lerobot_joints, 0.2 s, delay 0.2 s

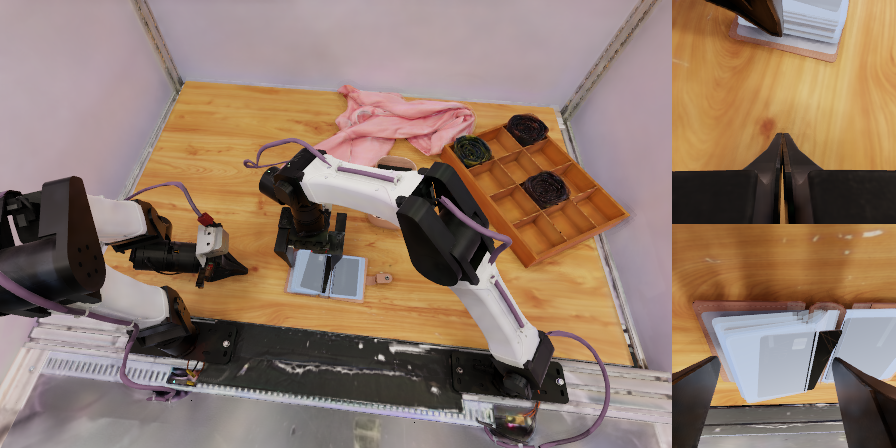R joints 60 135 111 -68 1 60, 186 82 27, -1 -3 -100, 1 -100 3, 85. L joints 23 82 21 -50 62 113, 149 221 35, 20 -88 -42, -97 -22 0, 0. Camera -116 -3 714, 50 5 -86, 11 -99 0
{"right_j1.pos": 60.4, "right_j2.pos": 135.5, "right_j3.pos": 111.1, "right_j4.pos": -67.8, "right_j5.pos": 0.6, "right_j6.pos": 59.9, "right_grip.pos": 96, "left_j1.pos": 23.4, "left_j2.pos": 81.7, "left_j3.pos": 21.1, "left_j4.pos": -50.2, "left_j5.pos": 62.5, "left_j6.pos": 113.1, "left_grip.pos": 0}

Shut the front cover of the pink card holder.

{"right_j1.pos": 60.6, "right_j2.pos": 136.4, "right_j3.pos": 111.4, "right_j4.pos": -68.0, "right_j5.pos": 1.2, "right_j6.pos": 60.0, "right_grip.pos": 97, "left_j1.pos": 23.4, "left_j2.pos": 81.7, "left_j3.pos": 21.1, "left_j4.pos": -50.2, "left_j5.pos": 62.5, "left_j6.pos": 113.1, "left_grip.pos": 0}
